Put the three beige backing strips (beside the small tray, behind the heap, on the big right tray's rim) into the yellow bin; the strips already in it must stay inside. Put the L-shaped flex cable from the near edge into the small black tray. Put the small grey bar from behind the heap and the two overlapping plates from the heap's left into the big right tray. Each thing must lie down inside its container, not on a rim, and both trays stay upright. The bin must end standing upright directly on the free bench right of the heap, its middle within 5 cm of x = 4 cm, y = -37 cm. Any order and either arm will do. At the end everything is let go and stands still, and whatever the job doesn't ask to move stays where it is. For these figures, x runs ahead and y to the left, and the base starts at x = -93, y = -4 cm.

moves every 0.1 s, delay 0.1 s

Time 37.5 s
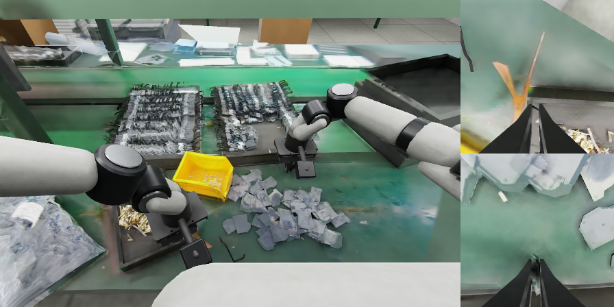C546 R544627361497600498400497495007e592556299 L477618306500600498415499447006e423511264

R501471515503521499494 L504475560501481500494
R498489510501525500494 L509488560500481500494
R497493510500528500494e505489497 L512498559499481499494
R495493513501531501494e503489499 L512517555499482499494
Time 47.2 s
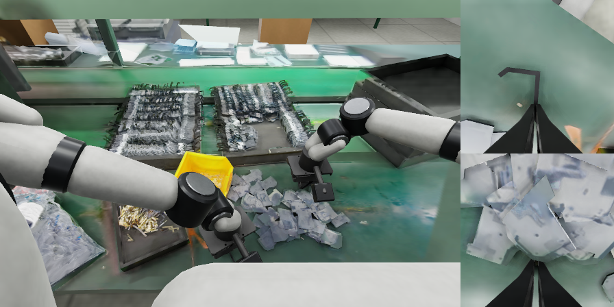C546 R552633347499600501401499489004e603548292 L500632303499600499414499449002e431527285

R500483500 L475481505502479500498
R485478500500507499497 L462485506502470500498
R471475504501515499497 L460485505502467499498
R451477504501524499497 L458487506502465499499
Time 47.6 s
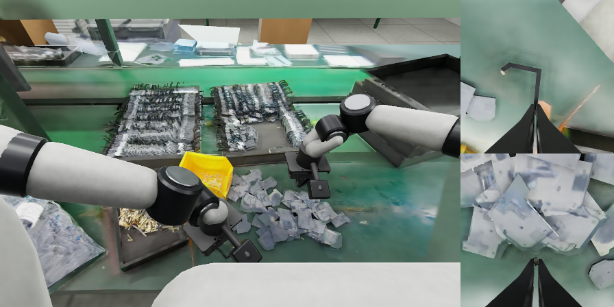C546 R548629347498600500400498498004e603546292 L491626303500600498432499427001e426522277

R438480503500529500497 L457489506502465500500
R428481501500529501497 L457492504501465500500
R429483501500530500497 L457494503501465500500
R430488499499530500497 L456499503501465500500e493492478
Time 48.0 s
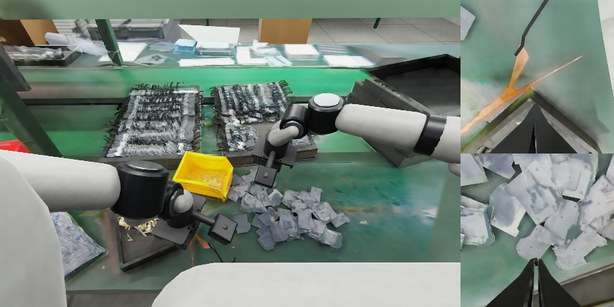C546 R525622350500600501409499541004e596548297 L476622305501600499473499404000e420518266

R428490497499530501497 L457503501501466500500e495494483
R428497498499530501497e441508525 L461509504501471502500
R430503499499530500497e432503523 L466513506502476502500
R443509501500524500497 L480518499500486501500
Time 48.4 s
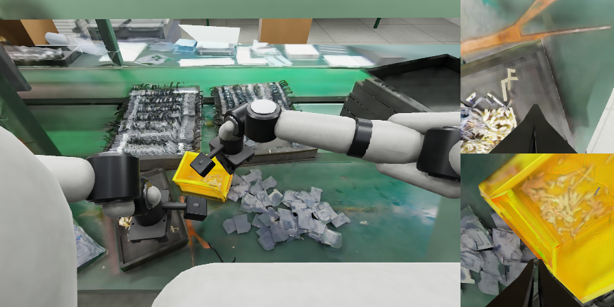C546 R499622349500600499437501577004e577555305 L462624306502600500515499401000e418517260

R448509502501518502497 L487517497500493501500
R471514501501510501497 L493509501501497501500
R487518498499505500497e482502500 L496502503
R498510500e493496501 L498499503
